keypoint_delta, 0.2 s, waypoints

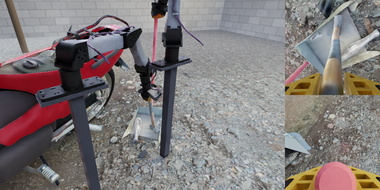R 90 74 1237, -24 67 71, 95 1 31, 23. L 44 536 957, 19 96 19, -71 27 -65, 23. Camera 853, 0 47 88, 100 0 0

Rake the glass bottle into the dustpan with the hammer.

R500500500522500507478500493 L495501501513494516481507487
